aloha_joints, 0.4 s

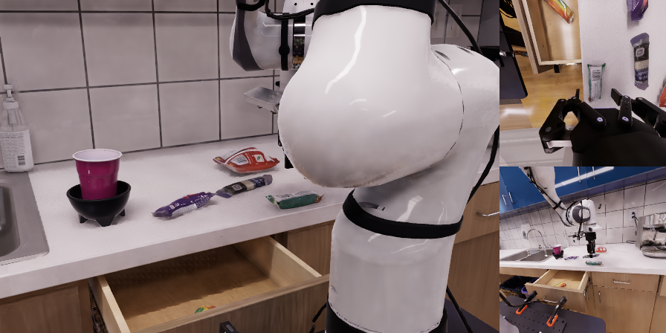R joints 13 16 -37 -129 15 141 55, 493 -218 265, 0 0 -100, 100 -2 0, 75. Camera -309 310 568, 85 -44 -29, -46 -89 0
[0.235, 0.275, -0.649, -2.252, 0.254, 2.459, 0.968, 0.86]

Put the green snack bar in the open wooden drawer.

[0.224, 0.287, -0.637, -2.245, 0.261, 2.466, 0.960, 0.86]
